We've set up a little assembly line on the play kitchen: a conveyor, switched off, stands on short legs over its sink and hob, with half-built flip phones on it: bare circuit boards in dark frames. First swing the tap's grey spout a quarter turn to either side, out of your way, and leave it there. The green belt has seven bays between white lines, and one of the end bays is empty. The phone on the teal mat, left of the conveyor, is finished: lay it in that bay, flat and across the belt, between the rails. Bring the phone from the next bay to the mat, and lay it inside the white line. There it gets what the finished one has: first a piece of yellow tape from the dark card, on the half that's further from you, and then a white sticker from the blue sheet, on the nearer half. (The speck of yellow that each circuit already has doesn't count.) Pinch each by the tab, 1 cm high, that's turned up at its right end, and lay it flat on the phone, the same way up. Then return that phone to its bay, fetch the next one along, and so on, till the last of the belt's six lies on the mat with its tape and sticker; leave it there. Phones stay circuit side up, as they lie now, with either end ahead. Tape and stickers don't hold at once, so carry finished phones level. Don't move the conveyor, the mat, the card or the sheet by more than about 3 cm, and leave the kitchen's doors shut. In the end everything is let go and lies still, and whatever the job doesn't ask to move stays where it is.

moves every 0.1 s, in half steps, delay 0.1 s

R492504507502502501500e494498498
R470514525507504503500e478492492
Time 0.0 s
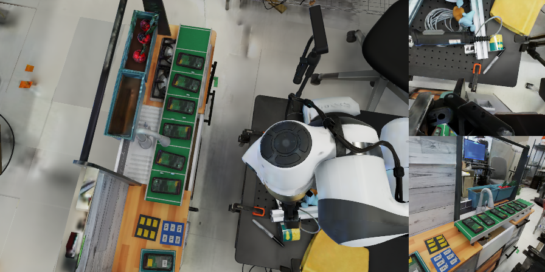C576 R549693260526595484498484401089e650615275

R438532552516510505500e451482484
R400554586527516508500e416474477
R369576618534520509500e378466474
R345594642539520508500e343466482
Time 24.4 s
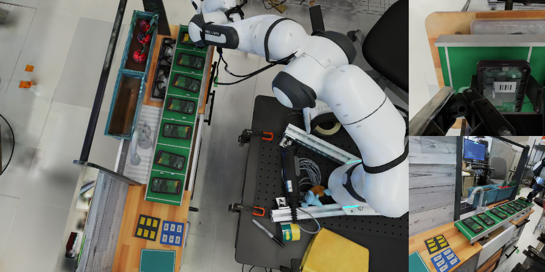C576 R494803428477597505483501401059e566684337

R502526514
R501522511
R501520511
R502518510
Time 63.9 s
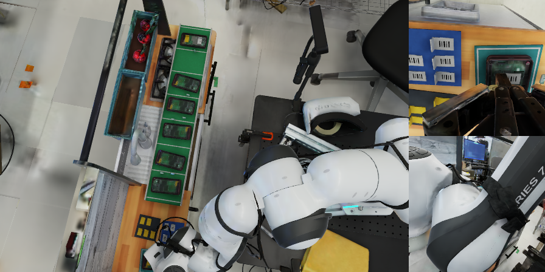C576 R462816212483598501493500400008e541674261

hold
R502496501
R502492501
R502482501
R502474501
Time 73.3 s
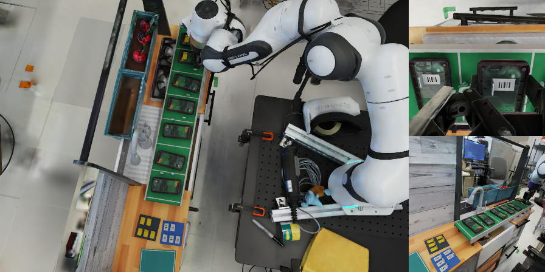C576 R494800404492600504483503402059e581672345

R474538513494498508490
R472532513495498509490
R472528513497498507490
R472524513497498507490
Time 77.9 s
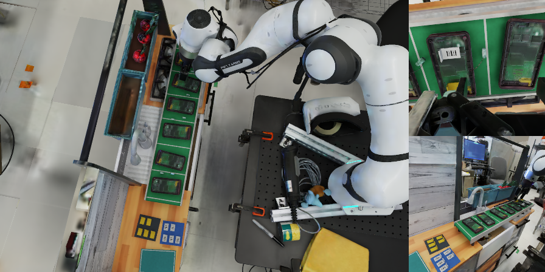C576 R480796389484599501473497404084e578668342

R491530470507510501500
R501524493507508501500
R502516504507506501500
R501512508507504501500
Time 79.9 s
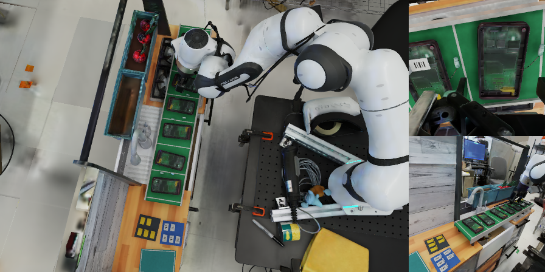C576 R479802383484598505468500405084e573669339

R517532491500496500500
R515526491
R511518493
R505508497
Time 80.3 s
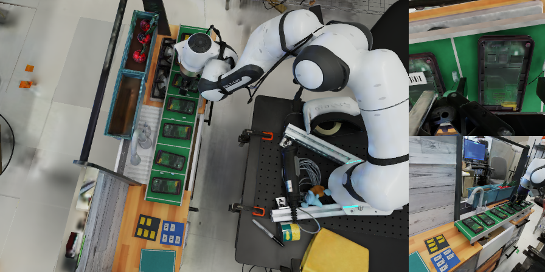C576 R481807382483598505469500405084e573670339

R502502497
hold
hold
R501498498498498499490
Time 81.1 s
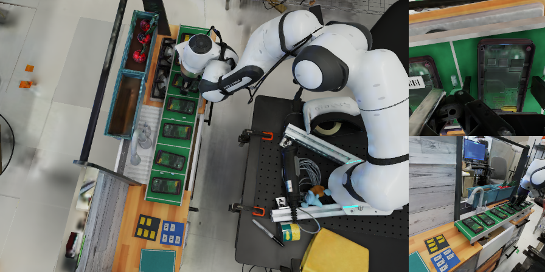C576 R481807382483598505470500405070e573671340

R501496498498498499494
R501496498498498499487
R501496498498498499493
R501496498498498499460
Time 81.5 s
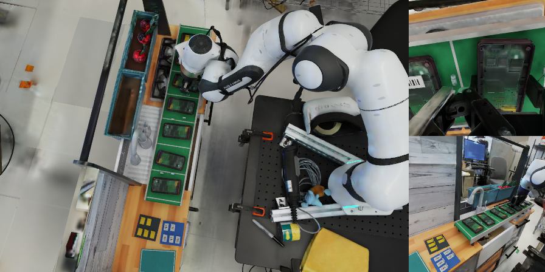C576 R481807382483598505470500405059e573671340

R501496498498498499460
R501490498498500499460
R502486501
R502472501
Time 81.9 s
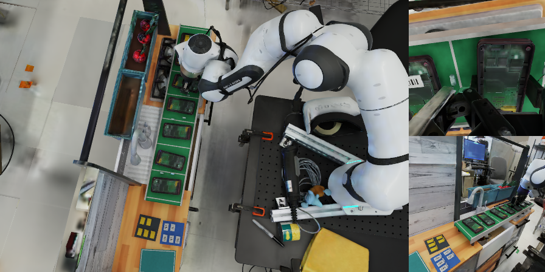C576 R482807381484599505471500404059e573671340

R500460503
R502446494
R504436483
R503436454500500500490
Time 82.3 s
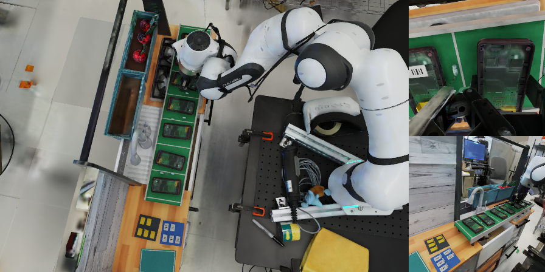C576 R480803382484599505471500404059e574668339

R502440427500500500490
R499454389498500499490
R495466363500500500490
R488478339502500501490
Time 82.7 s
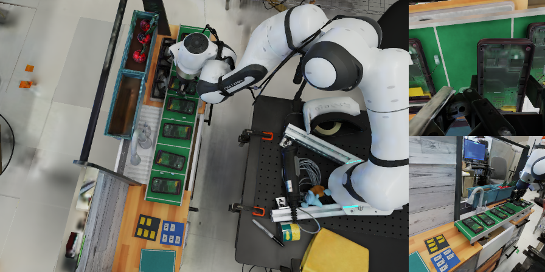C576 R479795372484599503474499403059e574661336

R485486327503498502490
R485490327
R487490331506498502490
R485488337506498502490
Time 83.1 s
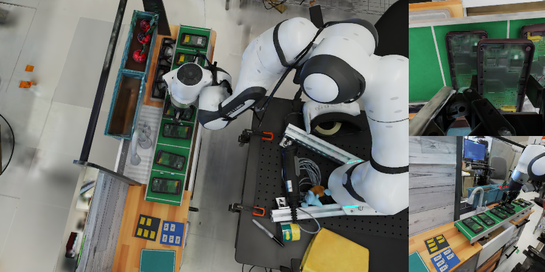C576 R474795344485599501478498403059e568654327

R485486339506498502490
R483484343505500504490
R481484341506500505490
R478486342505500507490
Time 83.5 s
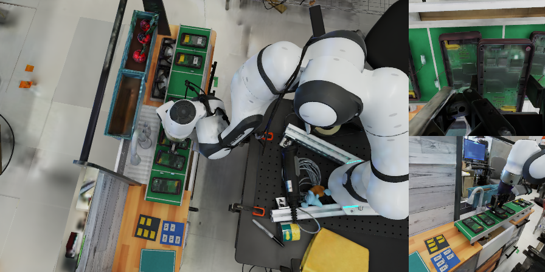C576 R471795316486599501482498402059e561650315

R478486342505498507490
R477488340503498505490
R475488342503498505490
R474488344503498505490
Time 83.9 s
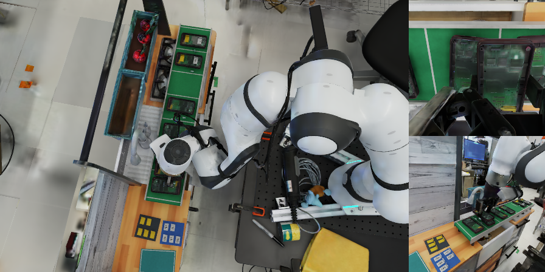C576 R468794288486599500485498401059e555649302

R470490345505500507490
R465492349506500505490
R461496351506500505490
R457506355505500504490
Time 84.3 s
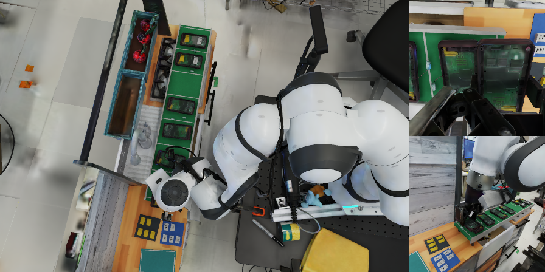C576 R466793261485599500489498401059e551649290

R454520358503500505490
R454538366502500504490
R456552370
R456562375500502503490
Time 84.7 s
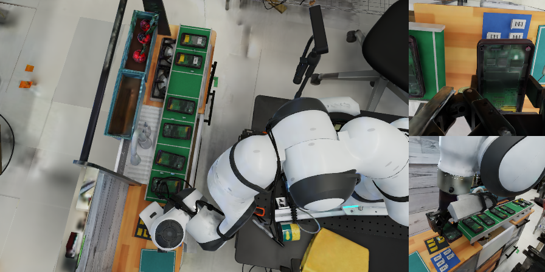C576 R463793239485599501492500400059e548652278

R454566378499502504490
R455568390501502506490
R456568398
R460570419501502506490
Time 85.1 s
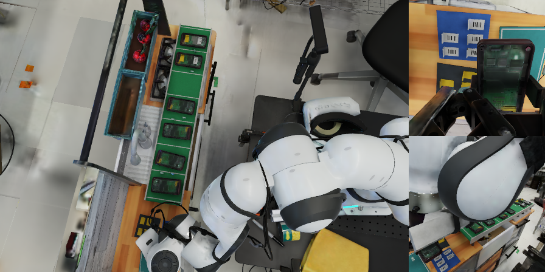C576 R460801220485599500495500400059e544662269

R462570436501504506490
R467568461501504506490
R471566479501506506490
R475560490501506506490
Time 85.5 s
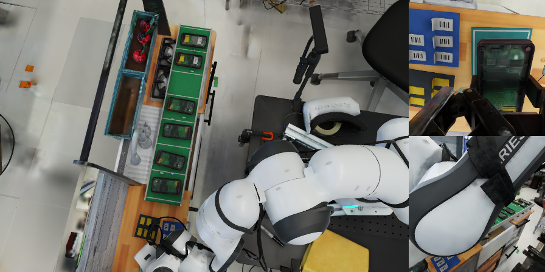C576 R458809211485599500496499400059e541672263

R477554494502506507490
R477544494502504507490
R478538492502504507490
R478530492502504507490
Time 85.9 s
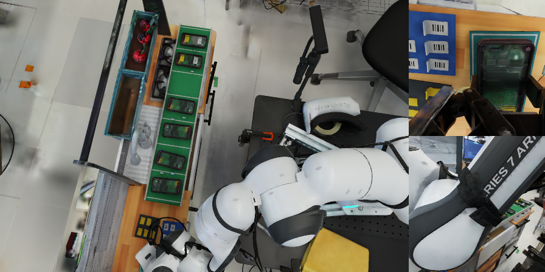C576 R458816211486599500495500400059e540678262

R479526494502504507490
R481522495502504507490
R482520493502502507490
R484516495502502507490
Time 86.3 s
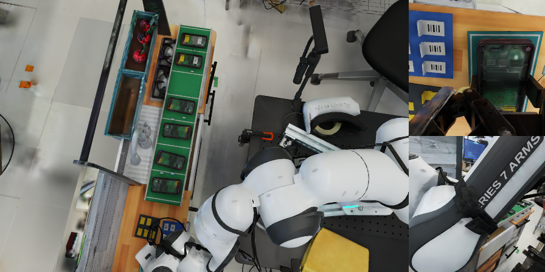C576 R457819210486599500495500400059e540681261

R484512495502502507490
R484512495502502507490
R484510495502502507490
R484510495502502507490
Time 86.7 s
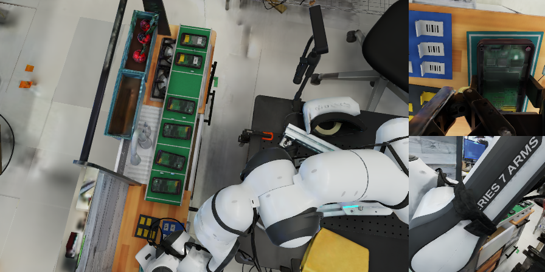C576 R457819210486599500495500400059e540681261

R487510494501502506490
R489508494
R493506497
R496502499
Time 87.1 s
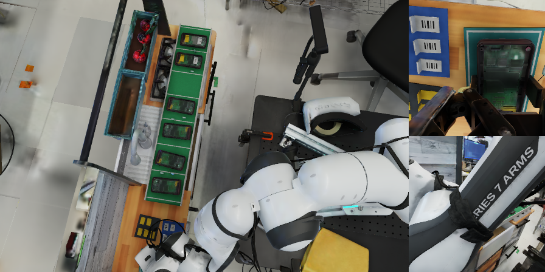C576 R455820210484599502494501400059e540683259

hold
hold
hold
R502496501
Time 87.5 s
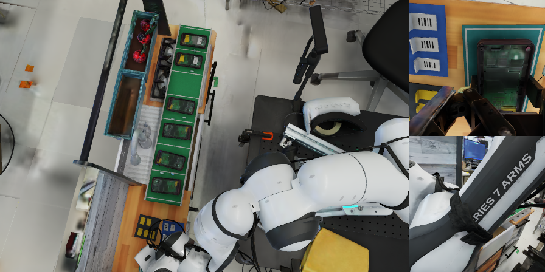C576 R455821210483599501494500400059e540684259

R502498501
R503498502
R503498502
R503498502
R503498502
R503498502
R502498501
R503498500
R503498500
R503498500
R503498500
R503498500
R504496498500500500528
R504496498500500500528
R504496498500500500528
R504498501500500500520
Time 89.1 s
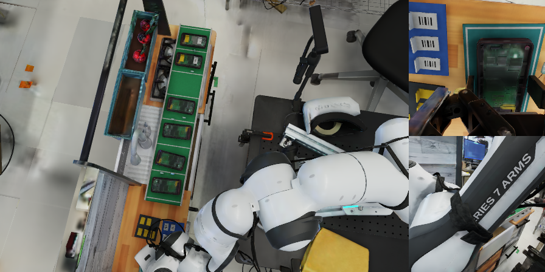C576 R454821210483599501494500400073e540684259

R504492501500500500508
R503488502
R503476502
R503464502
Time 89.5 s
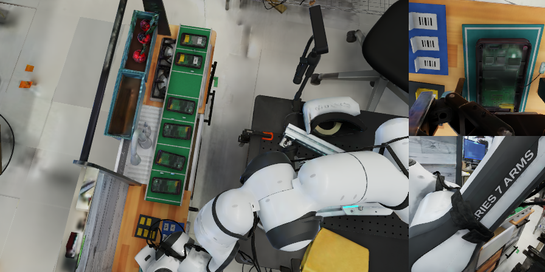C576 R455820209483598501494500400087e540682259

R501454508500502500495
R500448516501504498495
R495458545501510498474
R492468568502516497479
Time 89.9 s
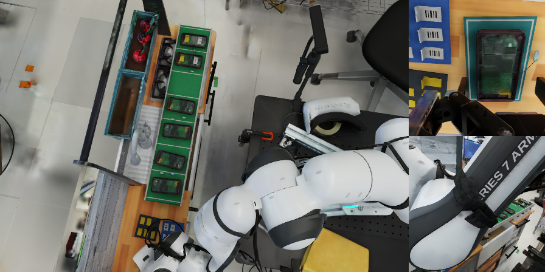C576 R453814210482598500494499400081e540678261

R487488597501520496460
R482502616501524496467
R480514615501522496460
R482522603501520496473
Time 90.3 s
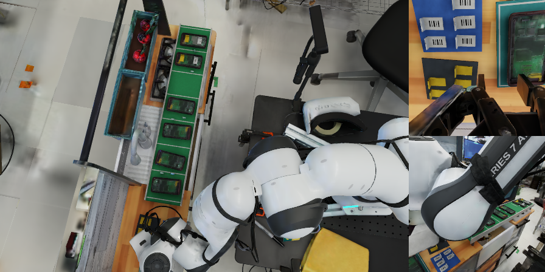C576 R450811224482598502485499401037e540674267

R484526574500514497485
R487530548500508497500
R491530524
R491532511
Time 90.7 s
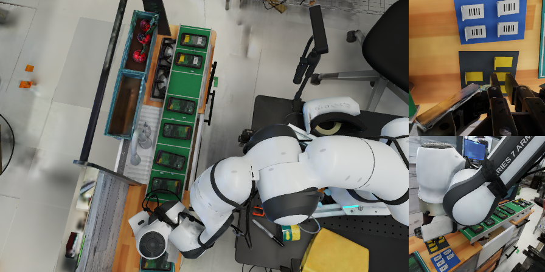C576 R449812237483599504478500402015e540674273

R490526502
R487522500
R486518499
R486518499
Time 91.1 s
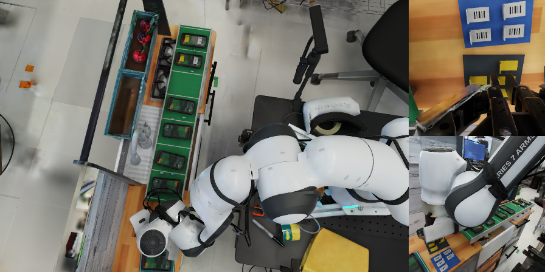C576 R449814238484599504477501403015e540675273

R486518499
R486518499
R486516499
R487514497
R490508497
R494502495
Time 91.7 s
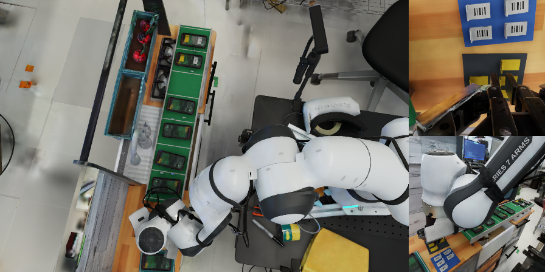C576 R448816238484599503477499403015e539677273

R498498496
R501496498
R502496501
R502496504
